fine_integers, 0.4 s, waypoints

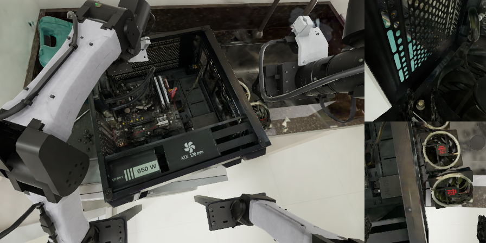R 277 -274 299, 44 2 -90, 1 -100 -2, 94. L 483 129 192, 48 47 -74, -79 -15 -60, 18. Camera 95 -13 613, 36 -12 -93, -14 -99 7
27706,-27439,29940,-30381,-25,-7023,9399,48264,12872,19235,-19506,14227,-1588,1826

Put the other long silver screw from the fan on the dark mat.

27694,-27428,29943,-30378,-27,-7019,9400,48280,12844,19205,-19439,14112,-1490,1883
